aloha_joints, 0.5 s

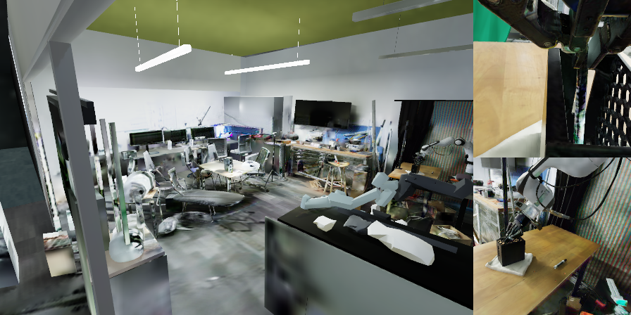R joints -4 23 4 -110 53 130 -123, 647 119 158, 13 64 -76, 99 -12 8, 10. Camera -24 4896 1231, 71 -66 -25, -68 -73 0
[-0.071, 0.409, 0.068, -1.923, 0.930, 2.265, -2.154, 0.11]

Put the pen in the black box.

[-0.079, 0.403, 0.076, -1.946, 0.977, 2.307, -2.216, 0.00]
